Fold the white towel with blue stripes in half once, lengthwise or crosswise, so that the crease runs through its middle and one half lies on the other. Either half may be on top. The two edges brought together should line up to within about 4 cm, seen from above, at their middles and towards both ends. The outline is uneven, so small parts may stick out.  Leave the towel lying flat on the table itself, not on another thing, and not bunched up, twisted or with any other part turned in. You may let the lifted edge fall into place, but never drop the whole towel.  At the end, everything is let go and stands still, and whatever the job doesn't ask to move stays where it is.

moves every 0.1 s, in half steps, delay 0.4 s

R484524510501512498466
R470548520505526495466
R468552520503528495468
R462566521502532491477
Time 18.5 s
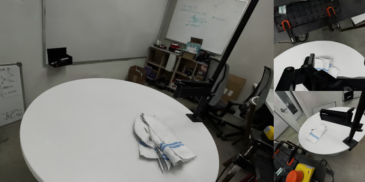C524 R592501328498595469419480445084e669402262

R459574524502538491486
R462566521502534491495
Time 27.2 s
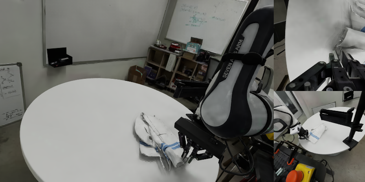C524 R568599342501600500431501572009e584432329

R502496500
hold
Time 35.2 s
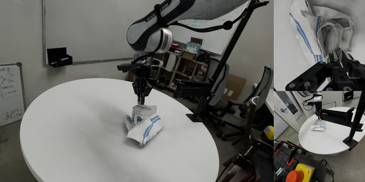C524 R524582396519594471450534579018e574458332

R485528508510500508517
R489534505506500507509
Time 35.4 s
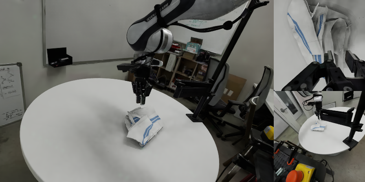C524 R523583398517595474449531580035e573458332

R491538504503500505500
R491540504501500506500
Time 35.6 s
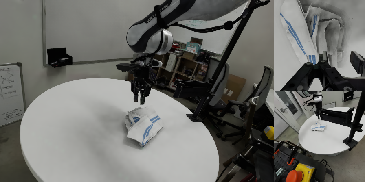C524 R521584399515597479448526582051e573458331

R488542503501500506500
R486538501501500506500
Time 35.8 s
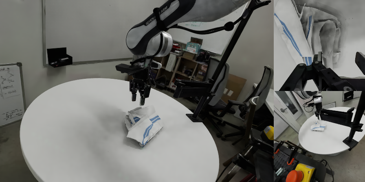C524 R521585400514597481448524582060e573458331

R485536499499502506500
R485536499499502506500
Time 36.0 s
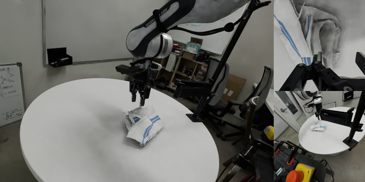C524 R521587400514597482448523582060e572458330

R484536500498502507500
R484538502498502507500
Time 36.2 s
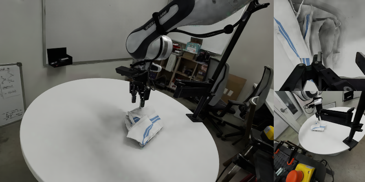C524 R521589400514598483448522582060e572459331

R482534502498502507500
R481530505498502507500
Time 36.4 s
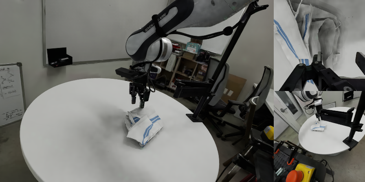C524 R521590400514598483448522582060e572460331

R481526505498502507500
R481524505498502507500
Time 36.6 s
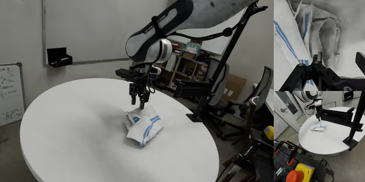C524 R522591400514598483448522582060e572461331

R481524505498502507500
R481524505498502507500
